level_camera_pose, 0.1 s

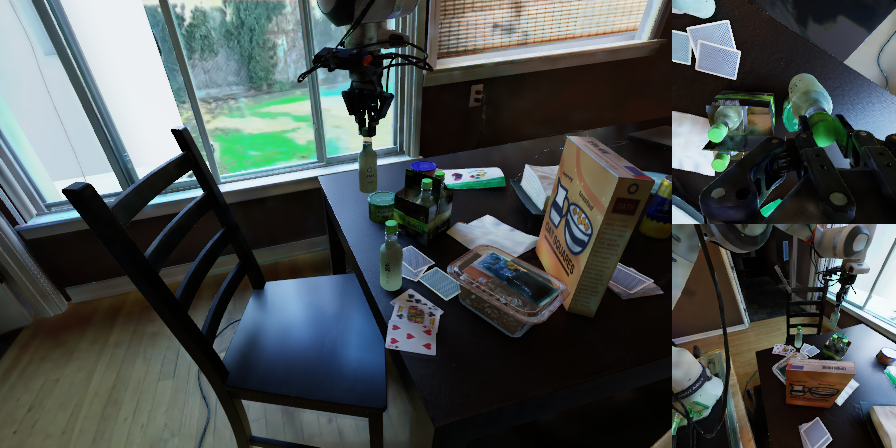R 54 233 771, -1 100 0, -70 -1 71, 26. Camera 514, -4 53 84, 100 8 0
R514558443499600500430499571026

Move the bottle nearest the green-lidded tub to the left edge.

R508563445501600500432500573000
